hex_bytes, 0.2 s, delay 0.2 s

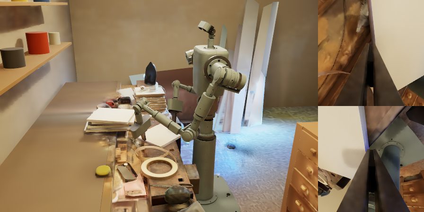R 114 861 1991, -8 90 -43, 67 37 64, 0. L -103 863 1720, 10 88 46, 68 -40 62, 0. Camera 970, 0 34 94, 100 0 0

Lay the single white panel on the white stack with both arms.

8047FA7FE8108067F3FFF80D8108037F98077FDFFF
